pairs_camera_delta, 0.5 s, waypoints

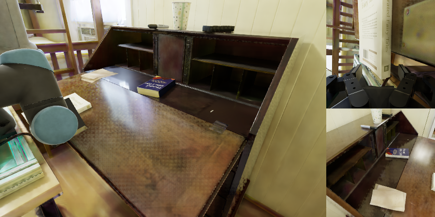R -396 57 540, -65 8 75, 40 88 25, 66. Camera 294, 2 -88 -47

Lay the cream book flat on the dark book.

position x=-22 y=+2 z=+25 rotation rx=+0.0 ry=-0.1 rz=+0.2 grip=+1
